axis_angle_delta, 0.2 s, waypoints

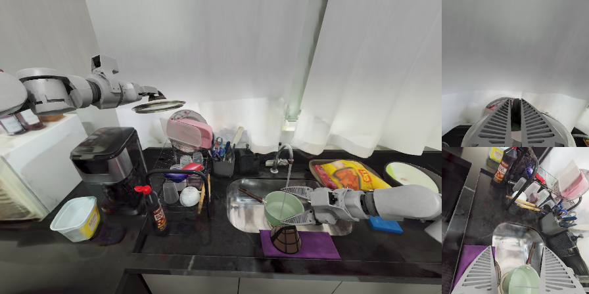R 475 -213 370, 52 56 -64, 83 -16 54, 99. L 742 262 706, 91 -31 -27, -24 -93 27, 16. Base. Camera 60 25 894, 84 -2 -54, -3 -100 -1

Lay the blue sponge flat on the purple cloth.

right position: 0.0 0.0 0.0; rotation: 0.81 -0.56 0.20 0.2; gripper: 10.0
left position: 0.0 0.0 0.0; rotation: 0.33 0.93 -0.14 0.8; gripper: 0.0
base: -0.6 -1.9 2.1
